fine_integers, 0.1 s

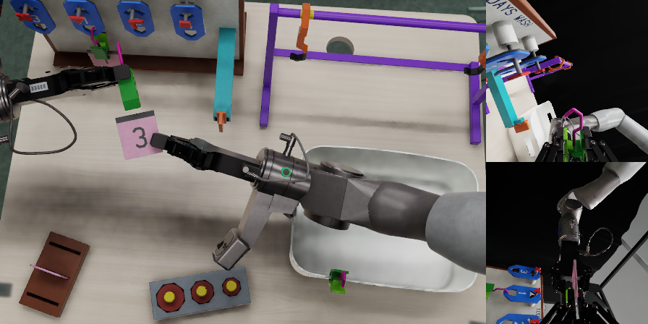R 366 138 231, 16 95 26, -43 -17 88, 2. L 436 185 274, 29 -96 -3, -30 -12 95, 23. Camera 124 9 975, 28 2 -96, 7 -100 0
36581,13824,23130,-1999,16596,20979,230,43643,18524,27404,16174,-262,4801,2350

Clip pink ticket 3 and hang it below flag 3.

36579,13833,23146,-1988,16589,20985,0,42946,18316,26888,16140,-196,4765,1234
